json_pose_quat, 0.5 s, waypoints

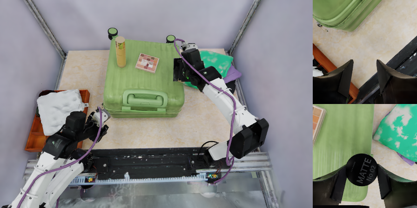R 369 -169 258, 75 8 -66, 6 -100 -6, 61. L 149 223 140, 56 -44 -70, -71 -70 -12, 49. Camera -150 -17 956, 46 -3 -89, -3 -100 1
{"right": {"position": [0.369, -0.169, 0.258], "rotation": [0.040, -0.910, -0.013, -0.412], "gripper": 0.061}, "left": {"position": [0.149, 0.223, 0.140], "rotation": [0.096, 0.842, -0.376, 0.375], "gripper": 0.049}}

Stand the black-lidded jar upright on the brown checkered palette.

{"right": {"position": [0.449, -0.041, 0.278], "rotation": [0.159, -0.866, -0.202, -0.428], "gripper": 0.051}, "left": {"position": [0.149, 0.223, 0.139], "rotation": [0.096, 0.842, -0.376, 0.374], "gripper": 0.050}}
